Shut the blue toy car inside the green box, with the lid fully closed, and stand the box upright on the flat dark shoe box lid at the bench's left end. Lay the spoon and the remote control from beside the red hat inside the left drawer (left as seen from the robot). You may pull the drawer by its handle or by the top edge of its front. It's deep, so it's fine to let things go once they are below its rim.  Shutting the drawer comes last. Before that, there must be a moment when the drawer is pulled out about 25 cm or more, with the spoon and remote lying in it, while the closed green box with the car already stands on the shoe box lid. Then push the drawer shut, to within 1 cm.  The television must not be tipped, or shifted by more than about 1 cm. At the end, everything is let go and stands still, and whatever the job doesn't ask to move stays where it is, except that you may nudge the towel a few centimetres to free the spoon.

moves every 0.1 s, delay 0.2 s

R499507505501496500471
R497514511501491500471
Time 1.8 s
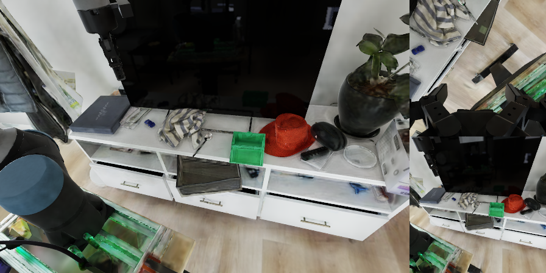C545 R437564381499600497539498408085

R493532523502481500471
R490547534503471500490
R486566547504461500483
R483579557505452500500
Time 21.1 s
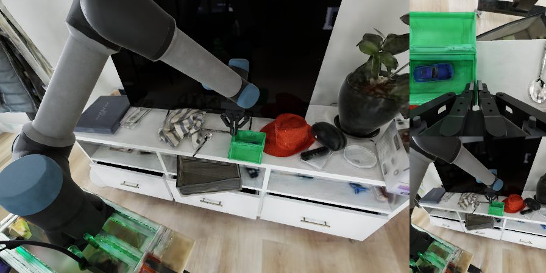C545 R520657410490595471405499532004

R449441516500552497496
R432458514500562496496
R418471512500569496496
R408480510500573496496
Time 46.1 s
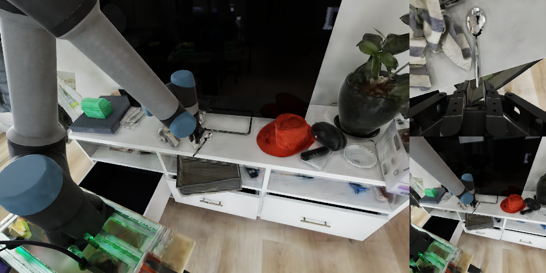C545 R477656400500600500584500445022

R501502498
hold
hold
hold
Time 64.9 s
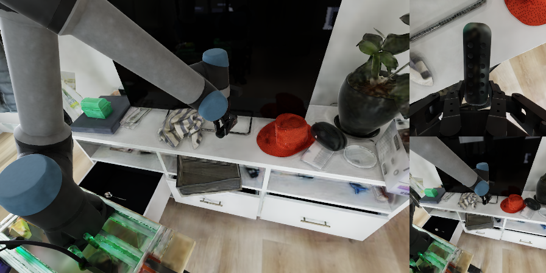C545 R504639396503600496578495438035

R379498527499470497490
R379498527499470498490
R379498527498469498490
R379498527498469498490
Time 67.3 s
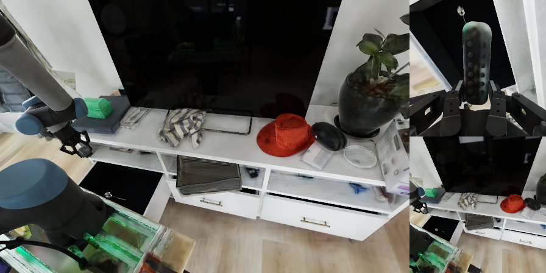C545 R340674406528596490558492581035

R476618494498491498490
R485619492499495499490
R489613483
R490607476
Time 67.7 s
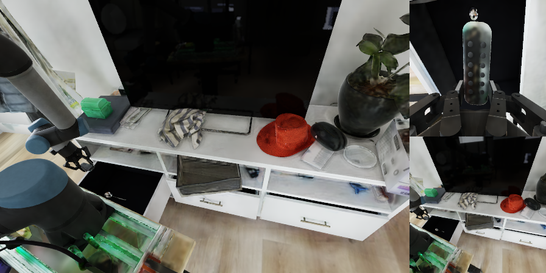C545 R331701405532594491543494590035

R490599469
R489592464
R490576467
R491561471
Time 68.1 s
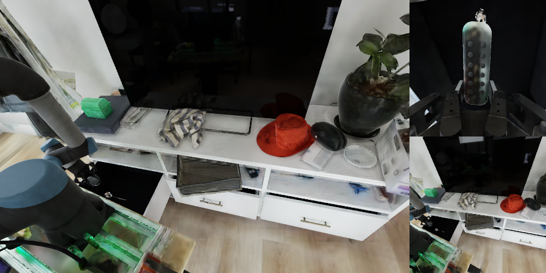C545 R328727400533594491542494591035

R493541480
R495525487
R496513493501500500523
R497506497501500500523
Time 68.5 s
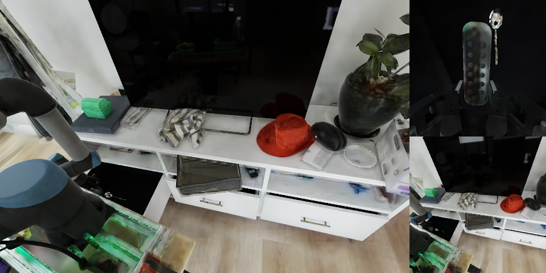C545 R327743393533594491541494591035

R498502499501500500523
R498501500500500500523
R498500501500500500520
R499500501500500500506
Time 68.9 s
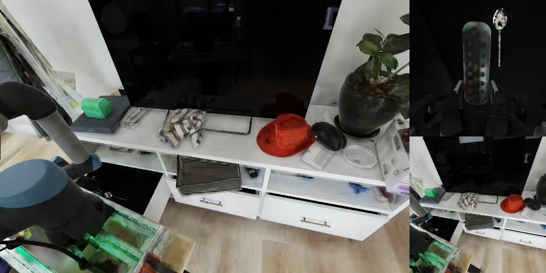C545 R326745391533594491542494591045

hold
hold
hold
hold
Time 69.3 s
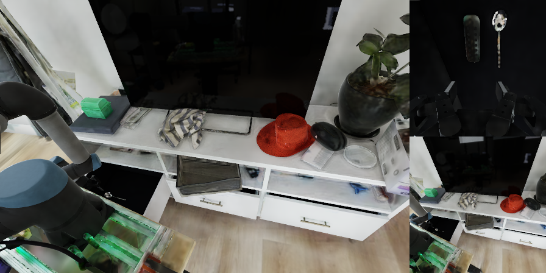C545 R326745392533594491542494591058

R498491498499498500462
R495482497499497499462
R488460495498493498462
R481441494498490497490
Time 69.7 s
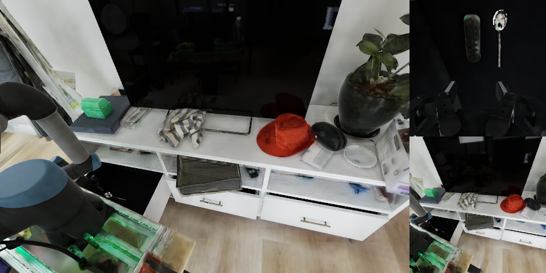C545 R326745391533594491541494591058

R474428489497487497474
R470422484497485496488
R465434467497488496500
R462449452498491495500
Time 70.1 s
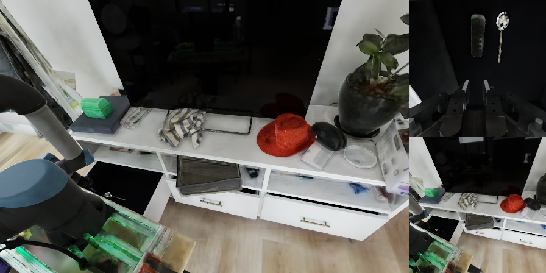C545 R322734389536593491535495594020

R457468431499495495500
R453482416500498494500
R455492414500499495500
R458498416500500495500
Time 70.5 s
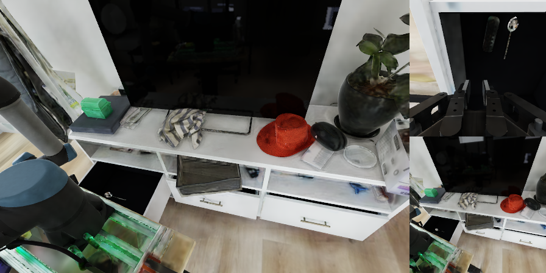C545 R313722379540591492526496596020

R467512435500500497500
R475525453
R484536474
R492544489
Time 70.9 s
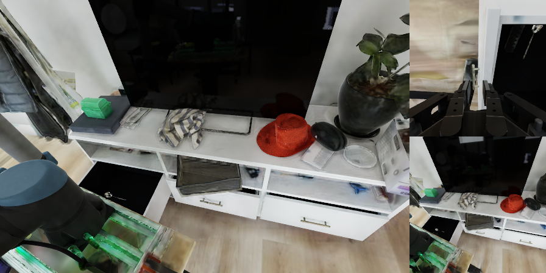C545 R303721359544589492526495597020

R497537502
R501528511
R502517514
R503509516
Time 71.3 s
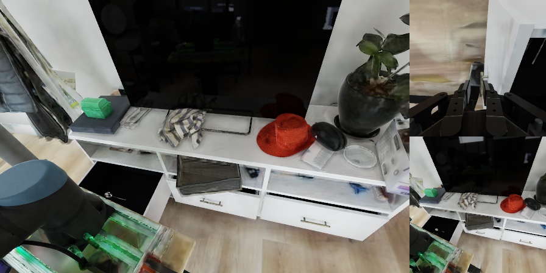C545 R301730355545589492526495597020

R503505516
R503502517
R504501522502500501500
R506501527503500502500
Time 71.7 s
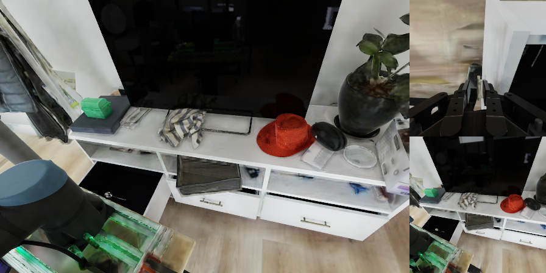C545 R301733358545589492526496597020

R510501542506500504500
R513502557508499506500
R518502572510499508500
R521502584511499509500
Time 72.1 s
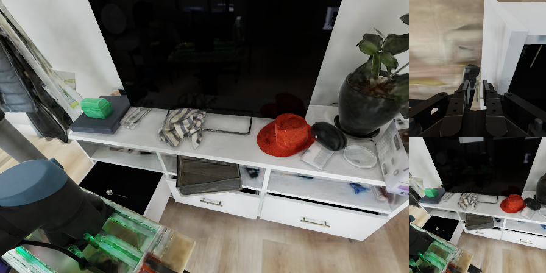C545 R303734364544590494526494596020

R524502591512499510500
R525501596512499510500
R526501598513498510500
R527501599513498511500
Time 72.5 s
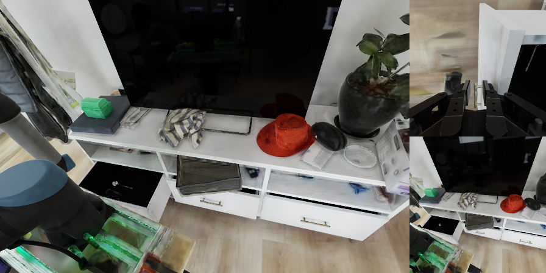C545 R307734382538593501525488596020

R526501595513498510500
R525500591513498510500
R521500575511498508500
R517500561509499506500
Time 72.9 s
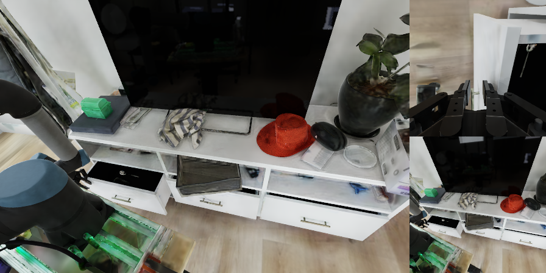C545 R313735404529595511525481595020

R513499545506499504500
R510499534504500502500
R507499523
R504499515
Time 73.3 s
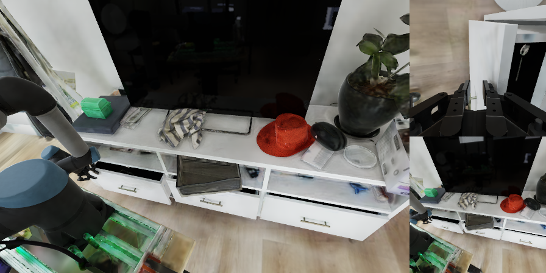C545 R318735419524595518525476594020

R503499510
R502499506
R501499505
R501499504
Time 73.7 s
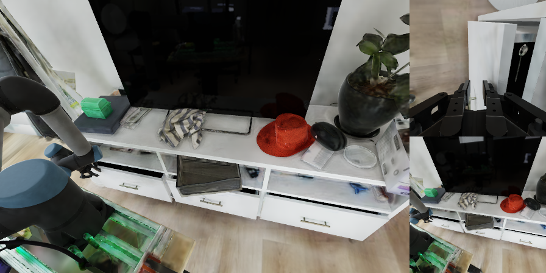C545 R319735423524595519525475594020

R501499503
R501500503
hold
hold
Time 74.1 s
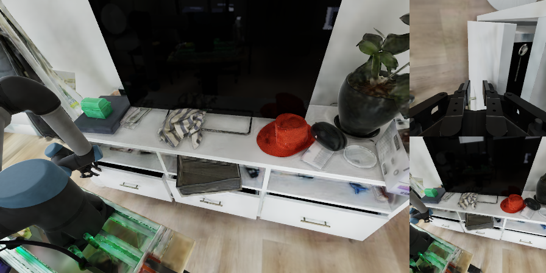C545 R319735424524595520525474593020

hold
hold
hold
hold
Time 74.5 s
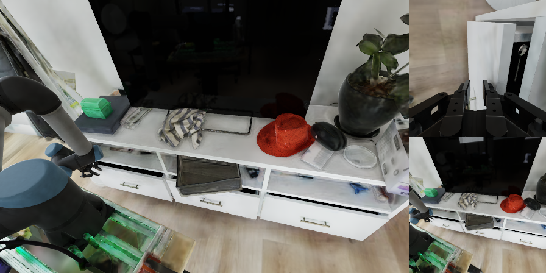C545 R319735424524595520525474593020

R498494493498500500540
R497489487497500500540
R494477474494500499540
R490467464492500498540
R489465462491500498540
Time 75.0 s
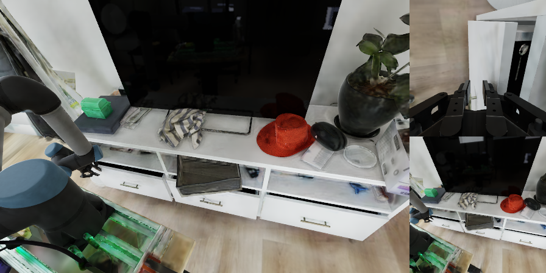C545 R319734423524595519525475593026

R489466464492500498529
R491474473494500499516
R494482482496500499515
R495489489497500500506
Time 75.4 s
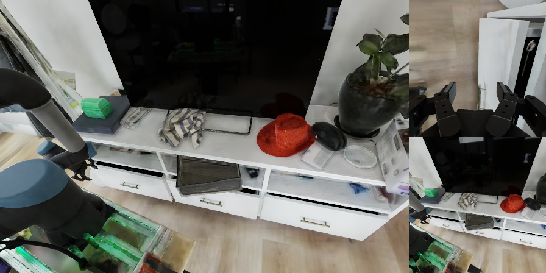C545 R317727415525596513525480595065

R497493494
R497495496
R497496497
R498497498
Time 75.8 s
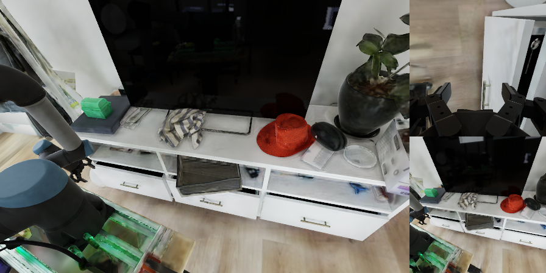C545 R317724412526596511525482595075

R498498499
hold
hold
hold
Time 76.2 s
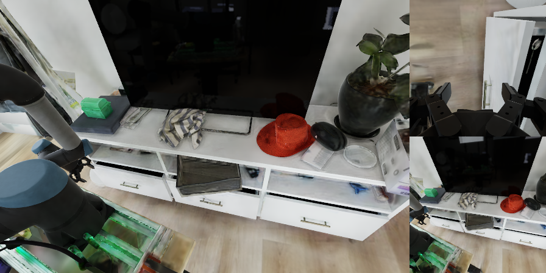C545 R316724412526596510525483595075

hold
hold
hold
hold
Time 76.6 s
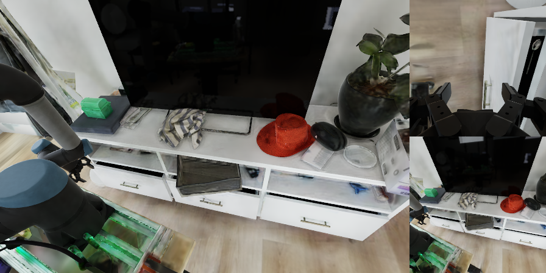C545 R316723412526596510525483595075

hold
hold
hold
hold
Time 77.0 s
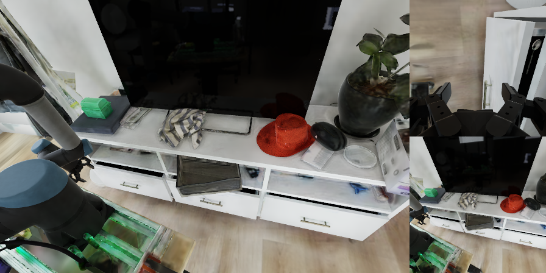C545 R316723412526596510525483595075

hold
hold
hold
hold
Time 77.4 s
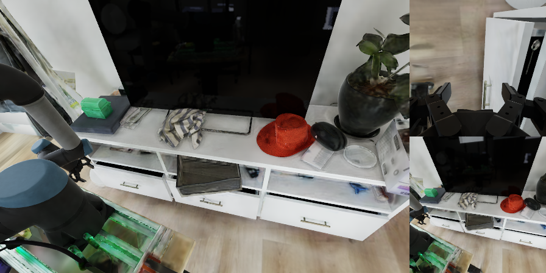C545 R316723412526596510525483595075

done
